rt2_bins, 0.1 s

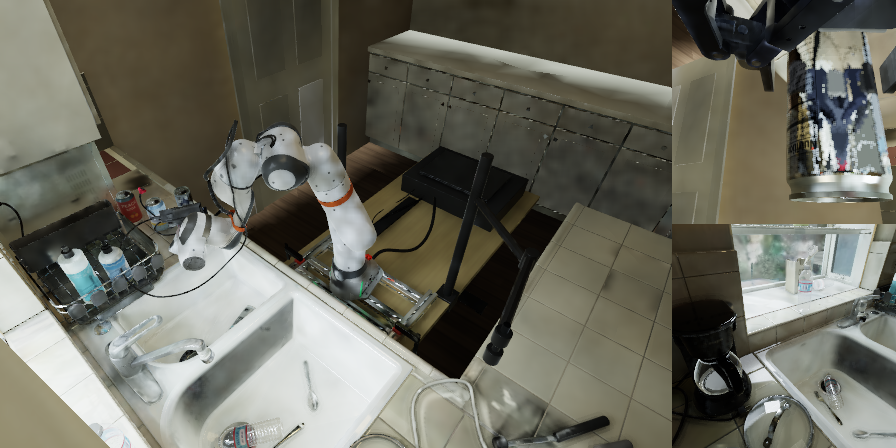R 263 -576 76, -46 -88 -9, 89 -46 1, 78. Camera 741 616 1001, -56 -51 -66, -67 74 0

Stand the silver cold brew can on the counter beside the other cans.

0 128 128 128 127 128 128 14
